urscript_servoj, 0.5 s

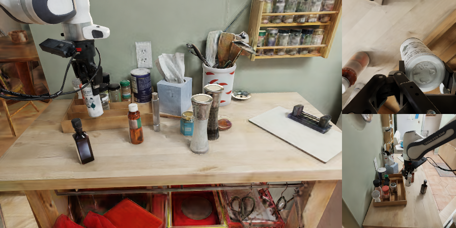R joints 8 -13 12 -139 3 127 7, 429 154 179, -2 -1 -100, -16 99 -1, 51. Camera 176 -568 494, 55 66 -50, 76 -65 -3
servoj([0.1376, -0.2277, 0.2020, -2.4310, 0.0608, 2.2250, 0.1182])
rq_move(108)

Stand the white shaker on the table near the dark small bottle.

servoj([0.0626, -0.2356, 0.1108, -2.5200, 0.0523, 2.3212, 0.0092])
rq_move(223)
